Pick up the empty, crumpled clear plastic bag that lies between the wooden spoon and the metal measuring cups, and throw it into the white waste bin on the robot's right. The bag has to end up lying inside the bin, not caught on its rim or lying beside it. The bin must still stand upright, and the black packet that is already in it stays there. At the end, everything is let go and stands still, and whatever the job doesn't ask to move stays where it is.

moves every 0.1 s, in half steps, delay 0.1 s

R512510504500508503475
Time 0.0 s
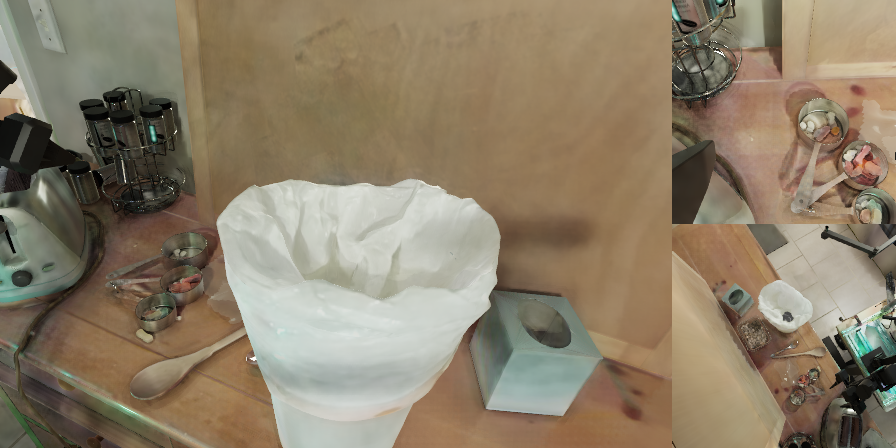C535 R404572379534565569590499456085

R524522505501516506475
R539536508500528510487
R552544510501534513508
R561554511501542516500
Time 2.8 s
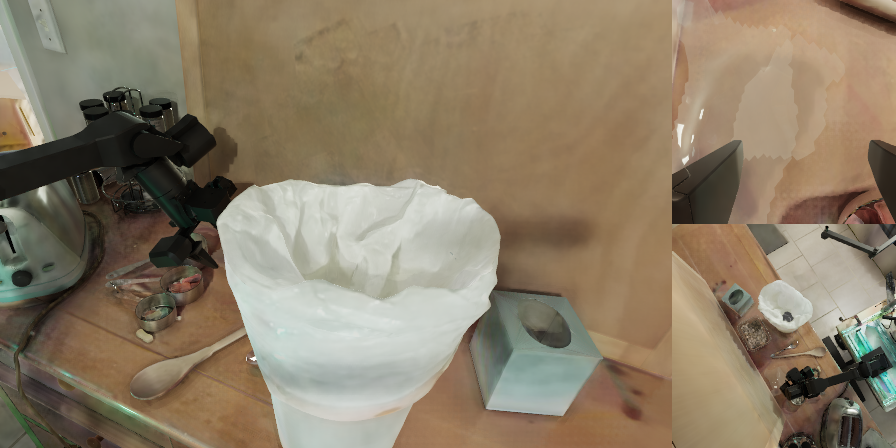C535 R457623390549587505471522407059

R528508540528492503500
R530508544529492501500
R530510544528494503500
R529518535520496502500
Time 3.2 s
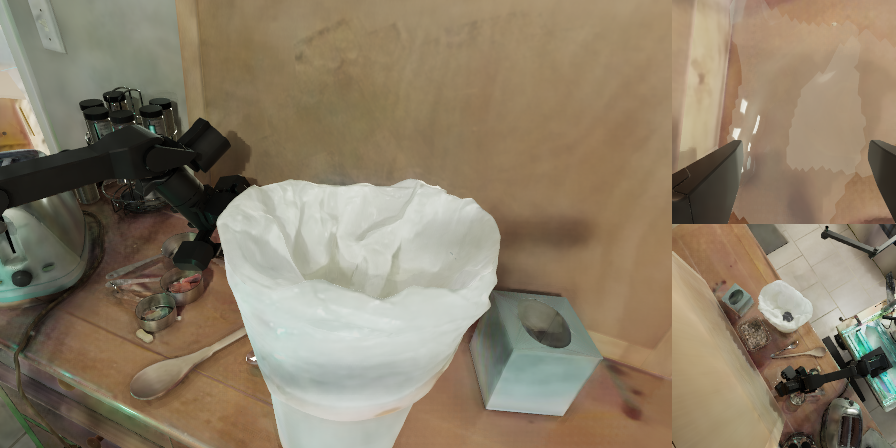C535 R463625398547585523475538411059

R527526527512498501500
R523530519
R521530512
R516524509
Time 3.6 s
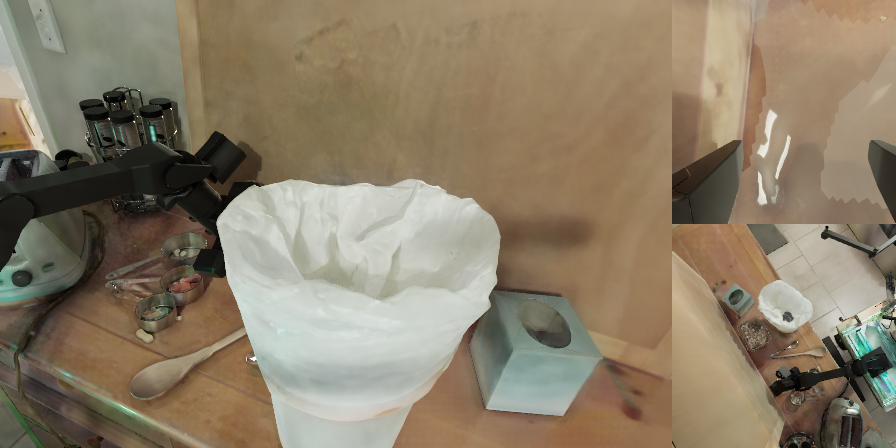C535 R468631403546584530475544414059

R513520509
R508510506
R503504502
hold
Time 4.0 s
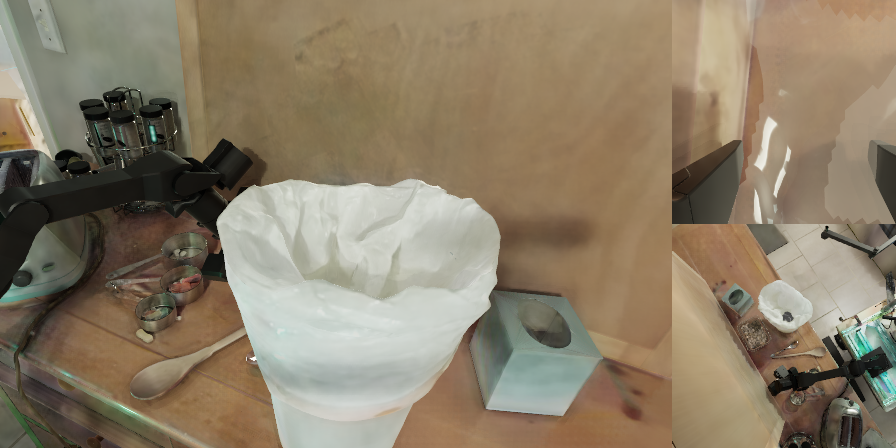C535 R470634404546583530475545414059

hold
R500502500502500501460
R499502502500498500460
R500500500500498500460
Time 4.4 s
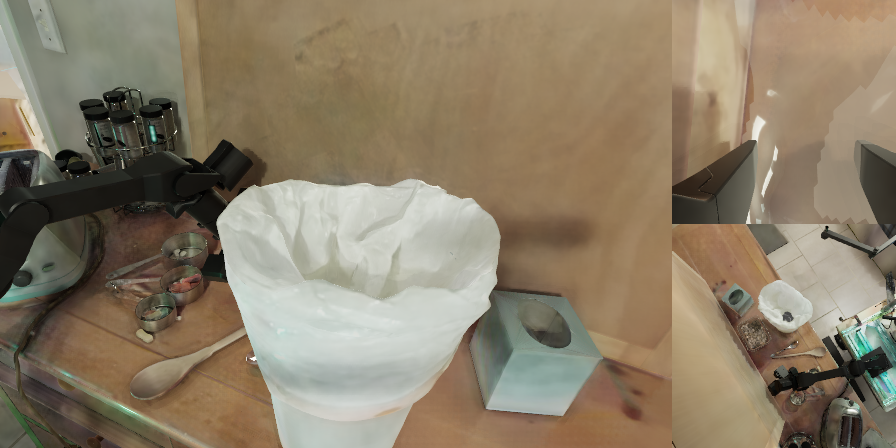C535 R470634404546583531476545414035

R498500499499500502477
R500500497500502500483
R501500498500500500484
R500502500500500500485
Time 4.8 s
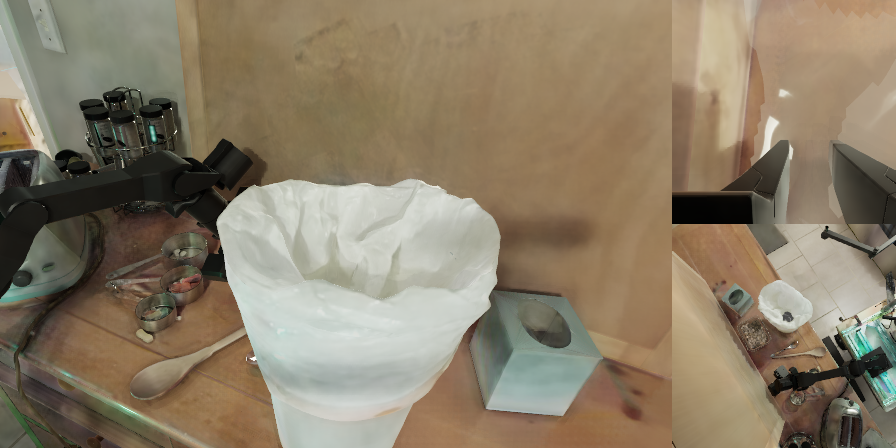C535 R470634404546583531476545414016

R500500500500500500485
R500500500
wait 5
R498478496502500497490
R495460494506500495490
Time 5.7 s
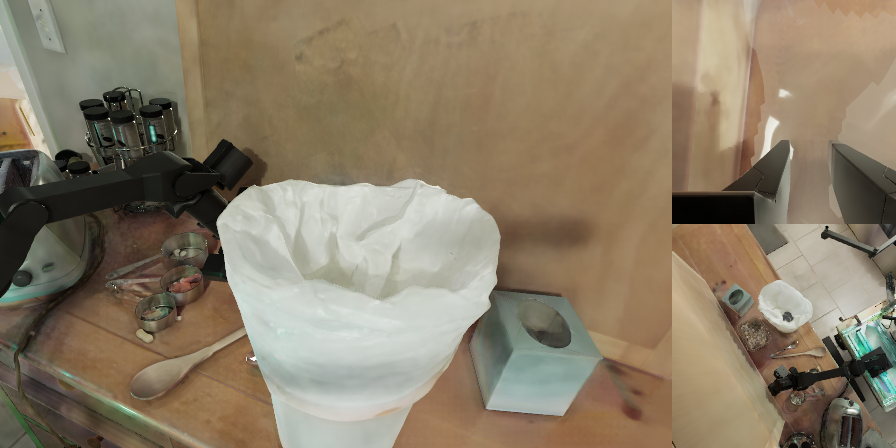C535 R470634404546583531476545414015

R491436491510498490490
R488422489510494485490
R484410481509486477490
R479398478508480471490
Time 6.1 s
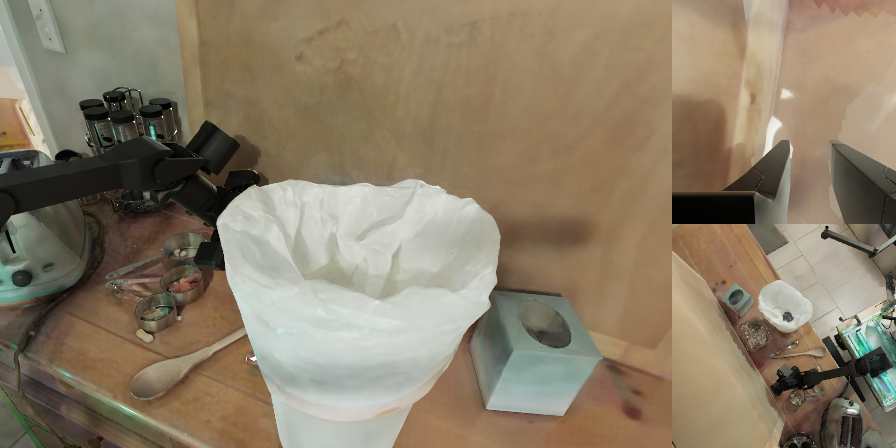C535 R468622402551578537482551416015

R491388471505476469490
R502382467504476471490
R511382464501476471490
R516380464499478470490
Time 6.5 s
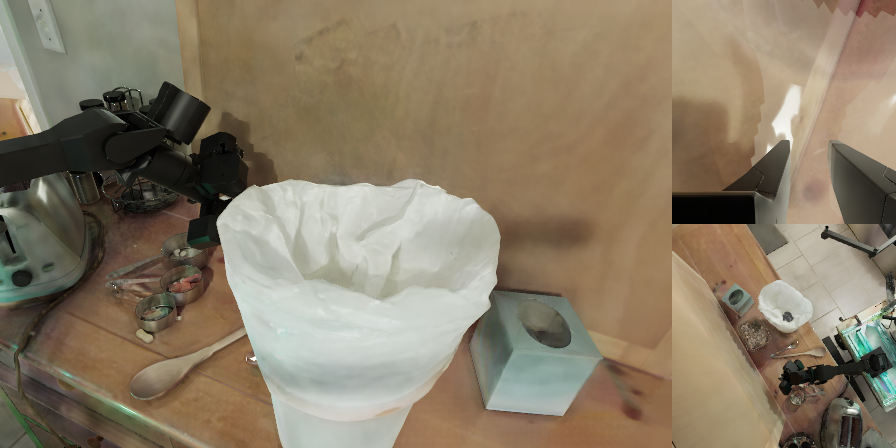C535 R468600396559565548506555417015

R518382464496484465490
R518380461496488458490
R518384464495494452490
R516392467494498449490
